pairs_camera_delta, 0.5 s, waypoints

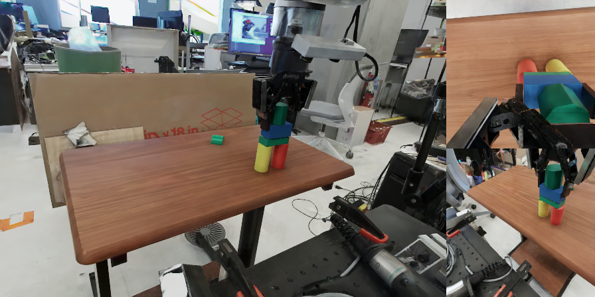R 115 -49 562, -9 91 40, -87 12 -47, 59. Camera 273, 9 -91 -40

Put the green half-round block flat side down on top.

position x=-6 y=-52 z=-10 rotation rx=-0.1 ry=+2.2 rz=+0.7 grip=+24
